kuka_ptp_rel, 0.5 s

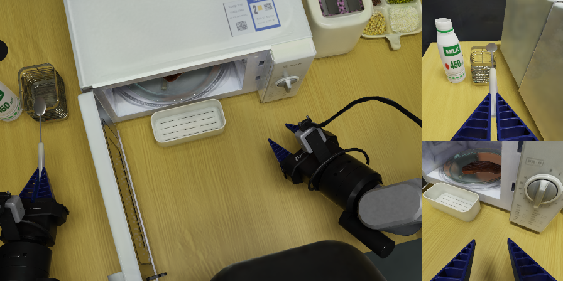R joints -55 -72 103 -121 43 46 31, 383 -174 104, 78 40 -49, 45 -89 -2, 47. L joints 17 48 -11 -114 -37 8 8, 416 296 151, 94 -22 -27, -20 -98 8, 8. Camera 144 34 1124, 25 -7 -97, -25 -97 0

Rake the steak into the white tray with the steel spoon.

R: PTP_REL {A1 6.99, A2 -3.12, A3 -5.90, A4 2.12, A5 9.51, A6 -5.68, A7 3.54}
R: GRIP(49.9)
L: PTP_REL {A1 -29.15, A2 17.34, A3 -11.34, A4 -19.23, A5 38.68, A6 42.67, A7 9.23}
L: GRIP(0.0)
